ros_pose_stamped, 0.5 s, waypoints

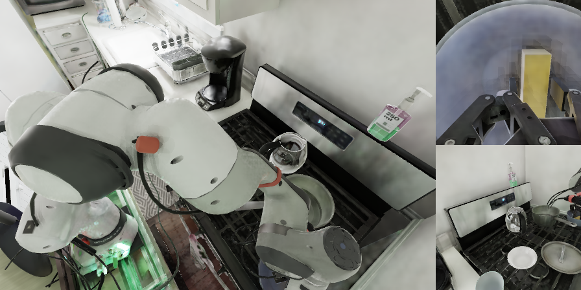R 396 -442 62, 0 0 -100, 93 -36 0, 45. Camera 173 -386 793, 36 51 -78, 82 -57 0
pose: {position: {x: 0.3957, y: -0.4420, z: 0.0621}, orientation: {x: -0.825, y: -0.565, z: 0.001, w: 0.000}}
gripper: {position: 0.0448}

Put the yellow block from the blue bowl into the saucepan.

pose: {position: {x: 0.3954, y: -0.4414, z: 0.0636}, orientation: {x: -0.826, y: -0.563, z: 0.001, w: -0.001}}
gripper: {position: 0.0053}
